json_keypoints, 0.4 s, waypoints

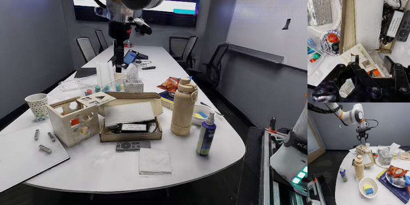R 654 134 291, 19 -5 -98, -75 64 -18, 52. Camera 195 554 443, 50 -74 -45, -82 -57 5
{"arm": {"points": [631.5, 140.8, 408.2, 681.2, 111.2, 297.1, 627.5, 157.2, 284.1]}}

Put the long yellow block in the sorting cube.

{"arm": {"points": [567.5, 66.9, 416.3, 615.7, 40.6, 303.8, 561.4, 85.4, 292.7]}}
